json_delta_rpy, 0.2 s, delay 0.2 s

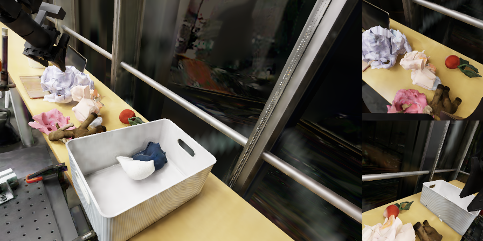R 378 350 305, 58 50 -64, 66 -75 1, 59. Camera 281 -387 560, 62 62 -49, 77 -60 22

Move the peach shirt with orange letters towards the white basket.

{"arm": {"position": {"x": -0.5, "y": 0.0, "z": 0.2}, "rotation": {"roll": -0.1, "pitch": 0.3, "yaw": 0.1}}}
